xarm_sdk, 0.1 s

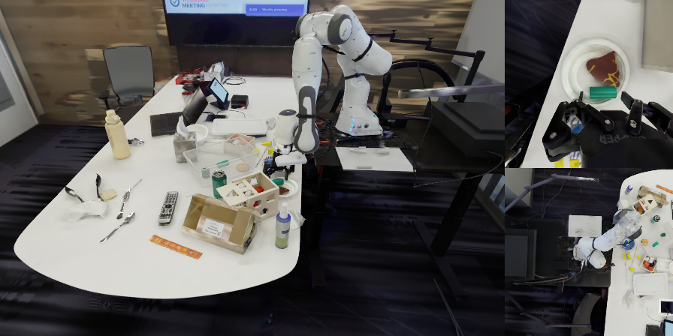R 362 252 27, 7 3 -100, 93 35 8, 86. Camera 416 1377 838, 5 -83 -55, -100 -5 0
arm.set_servo_cartesian([362.1, 251.5, 27.4, 175.4, -0.1, 110.8])
arm.set_gripper_position(836)

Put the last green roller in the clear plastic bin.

arm.set_servo_cartesian([362.9, 252.6, 27.4, 175.3, -0.1, 111.6])
arm.set_gripper_position(794)
